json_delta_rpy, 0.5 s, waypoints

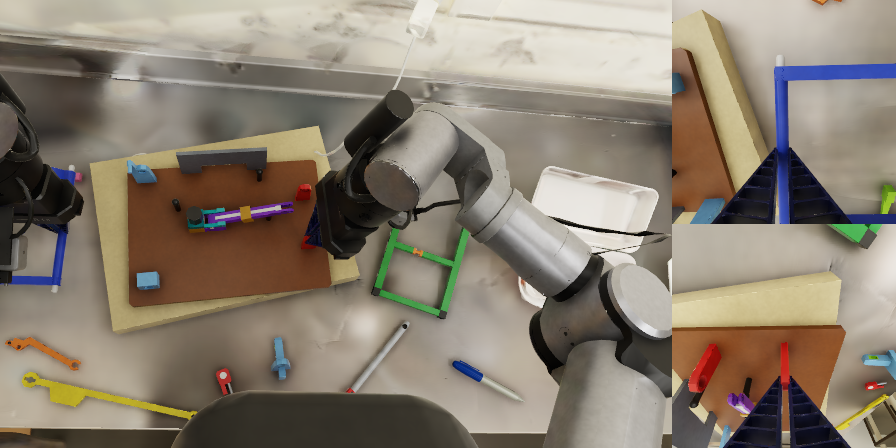R 391 -60 90, -4 26 -96, -99 -16 0, 8. L 388 305 77, -16 -10 -98, 1 99 -10, 12. Camera 142 10 878, 32 -13 -94, 1 -99 14

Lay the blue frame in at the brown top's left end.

{"right": {"position": {"x": 0.0, "y": 0.2, "z": 0.0}, "rotation": {"roll": 0.1, "pitch": 0.0, "yaw": -0.1}, "grip": 0.00}, "left": {"position": {"x": 0.5, "y": -2.0, "z": 41.9}, "rotation": {"roll": -0.6, "pitch": -8.0, "yaw": -33.2}, "grip": 0.00}}
